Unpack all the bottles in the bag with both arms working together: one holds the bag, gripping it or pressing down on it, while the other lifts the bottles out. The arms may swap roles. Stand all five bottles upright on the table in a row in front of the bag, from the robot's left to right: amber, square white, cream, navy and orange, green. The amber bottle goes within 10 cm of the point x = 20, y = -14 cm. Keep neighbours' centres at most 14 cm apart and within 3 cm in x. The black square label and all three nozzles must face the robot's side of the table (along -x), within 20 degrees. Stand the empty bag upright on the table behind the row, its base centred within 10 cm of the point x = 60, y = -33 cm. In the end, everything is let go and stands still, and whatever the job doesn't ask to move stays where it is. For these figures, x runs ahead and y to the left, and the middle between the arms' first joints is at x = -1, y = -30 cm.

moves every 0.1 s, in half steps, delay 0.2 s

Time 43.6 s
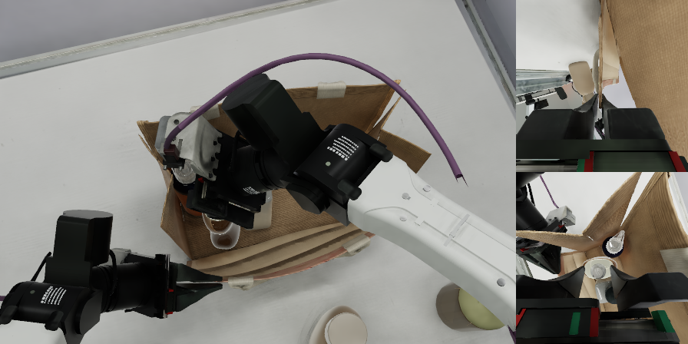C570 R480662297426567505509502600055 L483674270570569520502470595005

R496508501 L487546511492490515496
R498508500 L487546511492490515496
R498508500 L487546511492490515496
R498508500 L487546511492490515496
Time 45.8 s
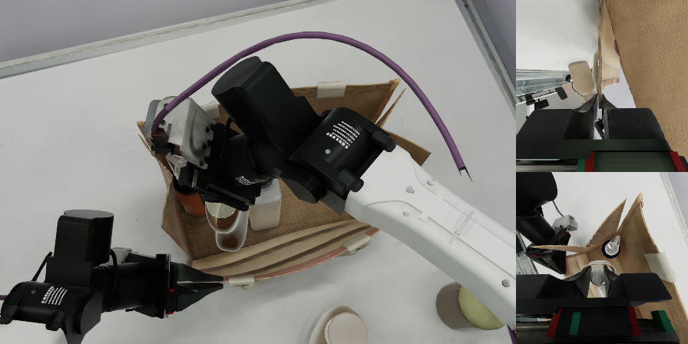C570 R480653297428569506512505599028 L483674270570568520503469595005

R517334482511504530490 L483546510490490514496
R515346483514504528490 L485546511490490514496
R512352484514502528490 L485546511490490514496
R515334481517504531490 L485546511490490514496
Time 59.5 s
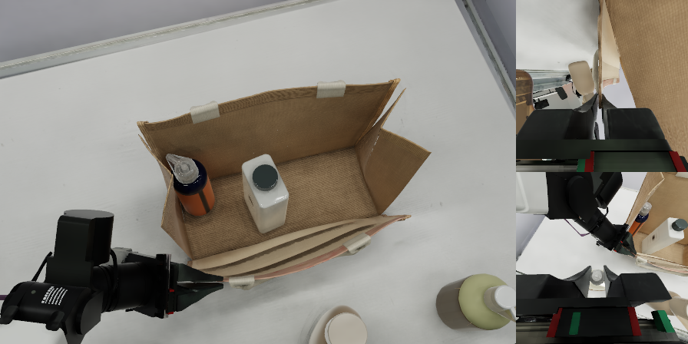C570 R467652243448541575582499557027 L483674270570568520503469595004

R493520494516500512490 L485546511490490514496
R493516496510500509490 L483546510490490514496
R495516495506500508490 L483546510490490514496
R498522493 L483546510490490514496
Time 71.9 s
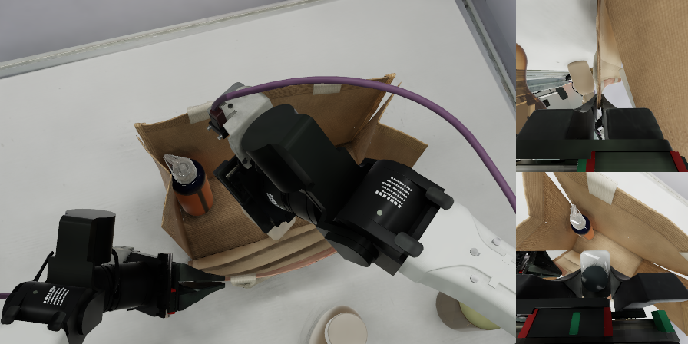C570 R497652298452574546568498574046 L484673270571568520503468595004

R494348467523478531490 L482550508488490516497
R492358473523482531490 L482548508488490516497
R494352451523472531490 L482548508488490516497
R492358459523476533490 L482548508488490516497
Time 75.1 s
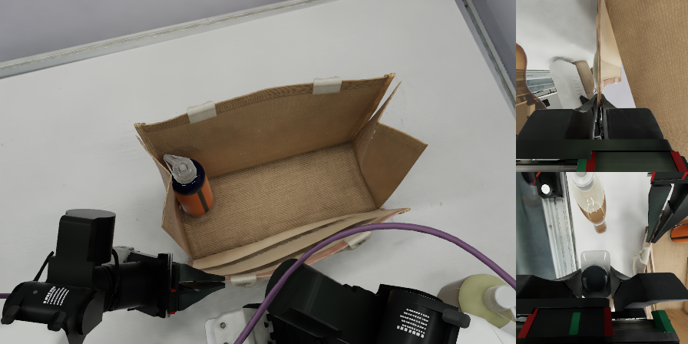C570 R502672245439577482480507598046 L484673270571568520503468595004

R464458489504490532490 L482550508488490516497
R468460490503492530490 L482550508488490516497
R472464489503492528490 L482548508488490516497
R476470488502492523490 L482550508488490516497
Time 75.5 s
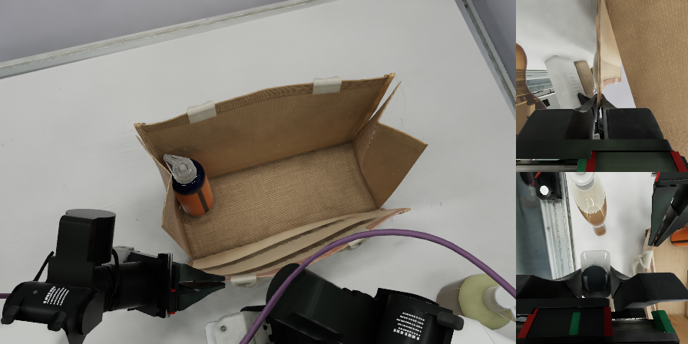C570 R500674245435574482479505598046 L484673270571568520503468595004

R479476486501492521490 L482548508488490516497
R481478487501492519490 L482548508488490516497
R484478488500492516490 L482550508488490516497
R487478486500494515490 L482550508488490516497
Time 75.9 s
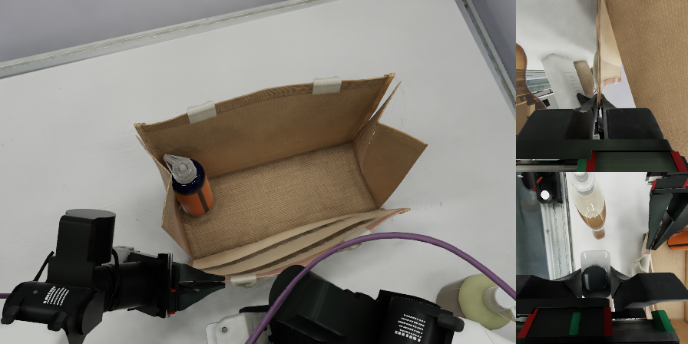C570 R498674245432571482478503597046 L484673270571568520503468595004

R491476487499494512490 L482550508488490516497
R491476487499494512490 L482548508488490516497
R491476485500494510490 L482548508488490516497
R491476485500494510490 L482548508488490516497
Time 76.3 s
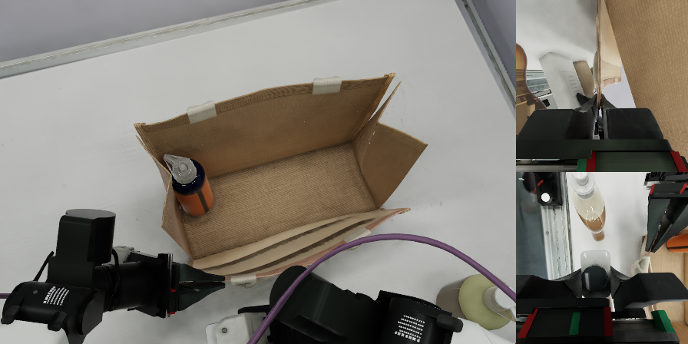C570 R498674245431570482478503597046 L484673270571568520503469595004

R493478488500494510490 L482550508488490516497
R493478488500494510490 L482548508488490516497
R493478488500494510490 L482548508488490516497
R490478491500496508490 L482550508488490516497
R488478497500498508490 L482550508488490516497
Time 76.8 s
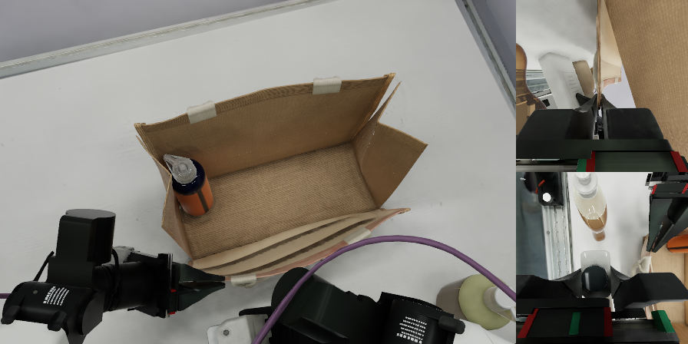C570 R498674244431570481476503597046 L484673270571568520503469595004

R489480503502500507490 L482550508488490516497
R490482506502500507490 L482548508488490516497
R490484508502502507490 L482550508488490516497
R490484508503502505490 L482548508488490516497
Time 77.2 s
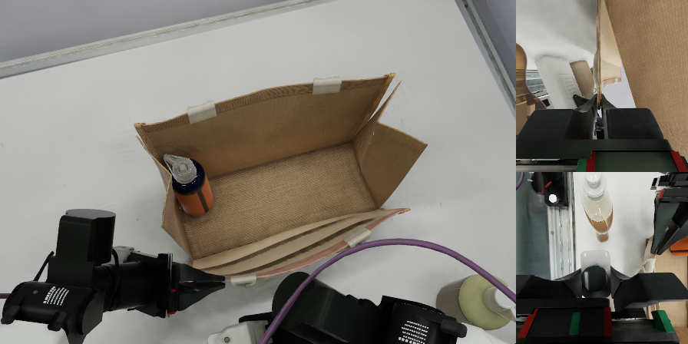C570 R498673243431569479475504597046 L484673270571568520503469595004

R490488508 L482550508488490516497
R492488508 L482550508488490516497
R492488508 L482548508488490516497
R492498506 L482548508488490516497
R492508506 L482550508488490516497
R494512507 L482550508488490516497
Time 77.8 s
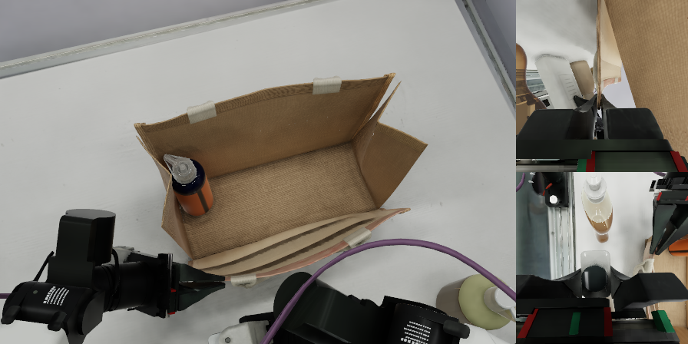C570 R498673243430568479474503597046 L484673270571568520503469595004

R497516505 L482550508488490516497
R501520502500502498530 L482550508488490516497
R506522501499502496530 L482550508488490516497
R508524500499502496528 L482550508488490516497
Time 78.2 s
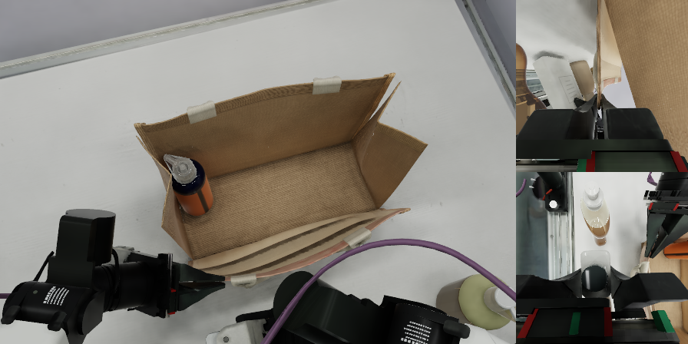C570 R496671244427566480474501597046 L484673270571568520503469595004

R519538497495502486500 L482548508488490516497
R528552495495502480500 L482548508488490516497
R532558496494502476500 L482550508488490516497
R530558495494502476500 L482550508488490516497
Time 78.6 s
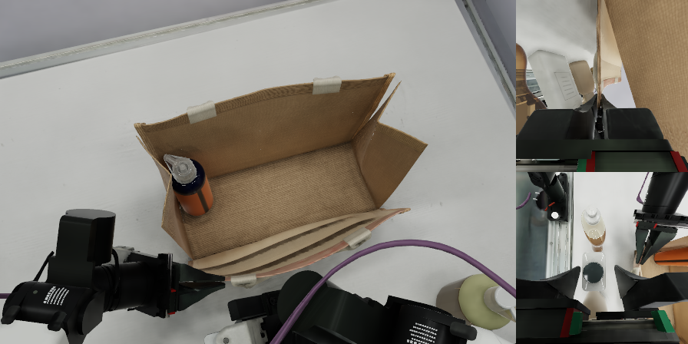C570 R493667244422560481474496596074 L484673270571568520503469595004

R538526497493502478500 L482548508488490516497
R542488498495502480500 L482550508488490516497
R543436502497502489500 L482550508488490516497
R537388509 L482550508488490516497
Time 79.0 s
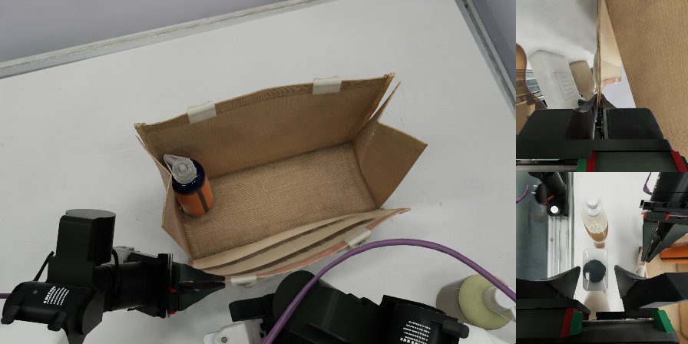C570 R496672243428566479474502596074 L484673270571568520503469595004

R528354528505508505500 L482550508488490516497
R528350538505514503500 L482550508488490516497
R519396556502528499495 L482550508488490516497
R509444572500538494495 L482550508488490516497
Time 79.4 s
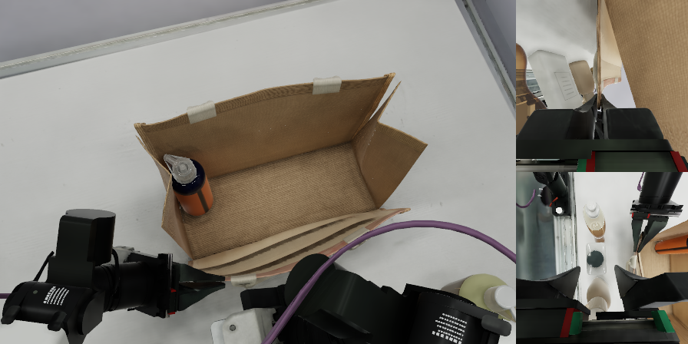C570 R499654247426565483478501598074 L484673270571568520503469595004

R506486557497534489500 L482550508488490516497
R495506569497540489493 L482550508488490516497
R486500579500546494493 L482550508488490516497
R484488570504540499495 L482550508488490516497
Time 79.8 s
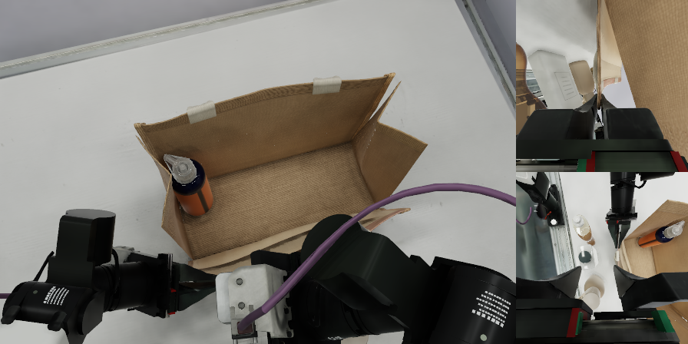C570 R499649255427568492492503600069 L484673270571568520503469595004

R477484585507544504492 L482548508488490516497
R468482593509548506493 L482550508488490516497
R468478585510542509494 L482550508488490516497
R466480595510546509492 L482550508488490516497
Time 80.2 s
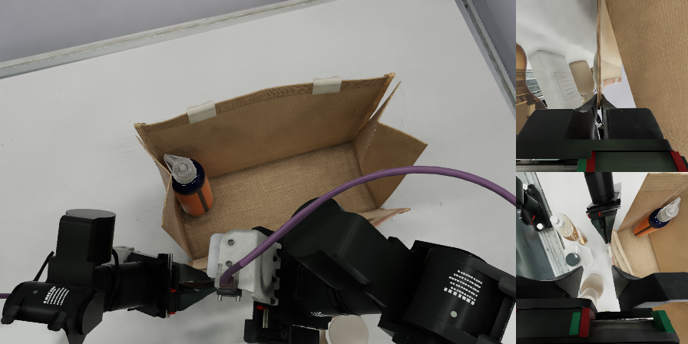C570 R498652263430571504510505599057 L484673270571568520503469595004

R465480598512548511493 L482550508488490516497
R467474589512542511495 L482550508488490516497
R465478598512546511495 L482550508488490516497
R464480602512546511495 L482550508488490516497
